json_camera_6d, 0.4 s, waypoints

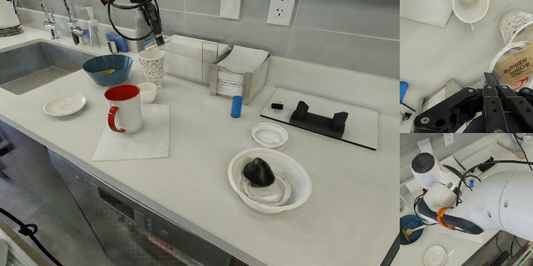R -117 -270 670, 22 66 72, -37 -62 69, 2. Camera 396, 0 -78 -63
{"arm": {"position": [-0.117, -0.270, 0.670], "rotation": [-0.901, 0.419, -0.111, -0.374, -0.620, 0.690], "gripper": 0.002}}

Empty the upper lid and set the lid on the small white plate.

{"arm": {"position": [-0.103, -0.273, 0.673], "rotation": [-0.892, 0.441, -0.100, -0.375, -0.596, 0.710], "gripper": 0.000}}
